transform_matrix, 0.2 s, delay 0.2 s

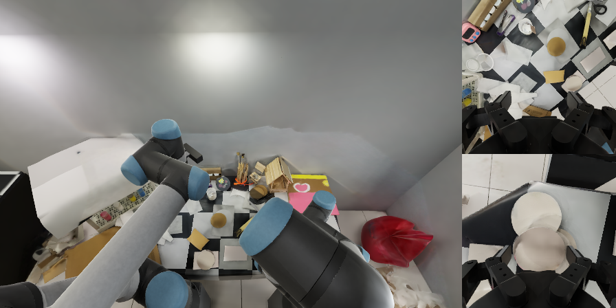R 232 -299 26, -16 0 -99, -15 99 3, 85. L 327 219 301, -3 0 -100, -68 -73 3, 85. Camera -102 21 962, 68 2 -74, 2 -100 -1
right matrix: -0.975 -0.153 -0.161 0.232 -0.155 0.988 0.003 -0.299 0.159 0.028 -0.987 0.026; gripper: 0.085
left matrix: 0.731 -0.681 -0.034 0.327 -0.682 -0.732 -0.004 0.219 -0.022 0.026 -0.999 0.301; gripper: 0.085

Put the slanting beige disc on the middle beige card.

right matrix: -0.975 -0.153 -0.162 0.231 -0.156 0.988 0.003 -0.298 0.160 0.028 -0.987 0.027; gripper: 0.063
